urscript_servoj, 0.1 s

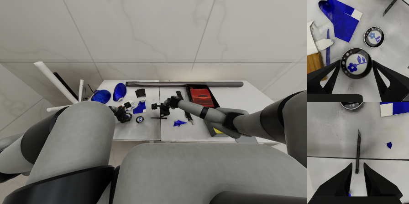R joints -29 23 -55 -94 -24 45 -61, 487 -5 53, 0 26 -96, 100 1 1, 30. L joints -7 67 -24 -108 19 29 -38, 471 282 53, 28 -38 -88, -81 -58 -1, 83. Torso joints 629. Base. Camera 64 60 650, 69 0 -72, 0 -100 0
servoj([-0.5138, 0.4035, -0.9581, -1.6332, -0.4102, 0.7833, -1.0689]) # right
rq_move(171) # right
servoj([-0.1174, 1.1612, -0.4239, -1.8832, 0.3236, 0.5119, -0.6699]) # left
rq_move(20) # left
set_torso([0.629])
set_base([0.000, 0.000, 0.0000])

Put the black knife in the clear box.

servoj([-0.5090, 0.3677, -0.9581, -1.5959, -0.4195, 0.7902, -1.0666]) # right
rq_move(169) # right
rq_move(49) # left
set_base([0.000, 0.000, -0.0006])
